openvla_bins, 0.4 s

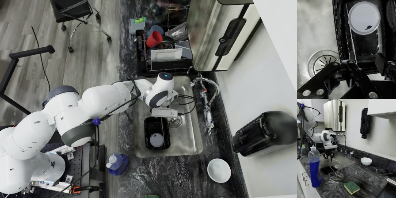R 78 122 1155, -1 67 74, -100 -7 5, 39. Camera 1085, -1 -45 -89

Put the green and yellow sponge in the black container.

125 159 98 133 150 160 147
